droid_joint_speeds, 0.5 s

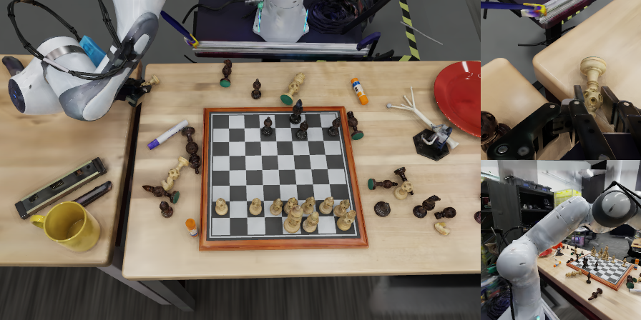R joints -36 51 -22 -74 9 72 -14, 302 -405 14, -56 57 -61, 71 70 0, 21. Camera 947 -159 844, -45 1 -89, 2 100 1

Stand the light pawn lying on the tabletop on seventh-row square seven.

[0.00, -0.16, 0.21, 0.04, 0.09, -0.10, -0.26, 1.00]
